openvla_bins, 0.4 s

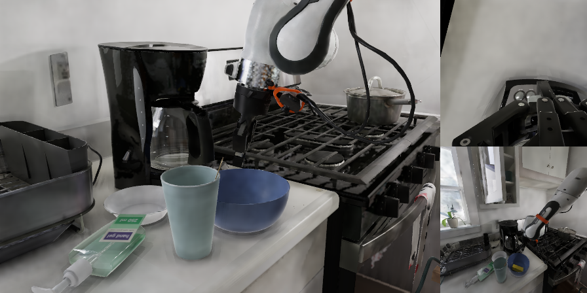R 40 32 829, -19 93 32, -27 26 -93, 0. Camera 334, -2 -96 -29

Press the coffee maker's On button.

128 135 131 129 128 129 1
